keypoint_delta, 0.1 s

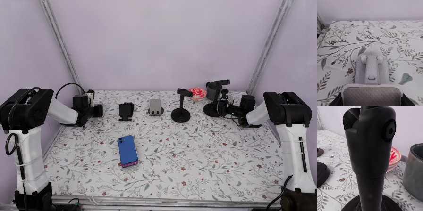R 313 611 737, -68 16 72, 73 0 69, 17. L -369 610 712, -1 47 88, 100 1 0, 65. Camera 668, -1 64 77, 100 2 0

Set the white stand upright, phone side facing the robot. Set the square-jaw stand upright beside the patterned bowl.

R499504499512504510488504486 L501502502487497501519499503
